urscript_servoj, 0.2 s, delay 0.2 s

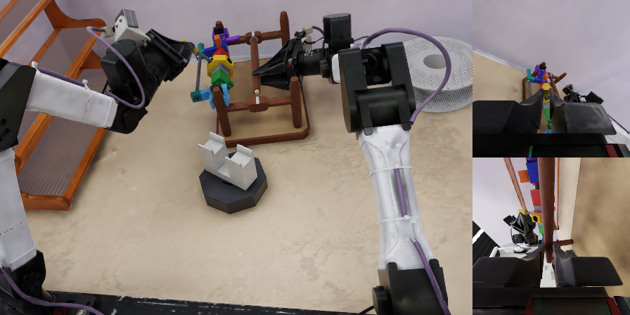R joints 9 151 115 12 -74 69, 525 -44 114, 9 99 -11, -5 -10 -99, 17. L joints -22 112 60 54 -14 -38, 529 110 194, 99 -14 2, -12 -76 64, 14. Camera -250 -196 701, 65 21 -73, 14 -98 -16
servoj([0.1576, 2.6289, 2.0113, 0.2094, -1.2973, 1.2116]) # right
rq_move(205) # right
servoj([-0.3900, 1.9474, 1.0479, 0.9502, -0.2496, -0.6699]) # left
rq_move(215) # left

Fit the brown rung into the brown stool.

servoj([0.1605, 2.6417, 1.9799, 0.2869, -1.2951, 1.2032]) # right
rq_move(248) # right
rq_move(255) # left
